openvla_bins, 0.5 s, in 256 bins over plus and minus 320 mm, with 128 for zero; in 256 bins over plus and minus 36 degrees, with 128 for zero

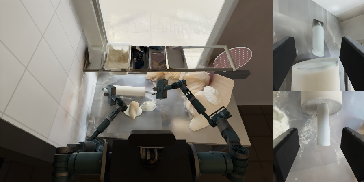R 153 5 1407, -47 16 87, 9 -97 23, 46. L -257 6 1447, -45 -25 85, 6 -97 -25, 47. Camera 1322, -2 -53 -85

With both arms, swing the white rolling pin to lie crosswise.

132 128 113 129 128 128 148 133 132 113 128 128 128 146
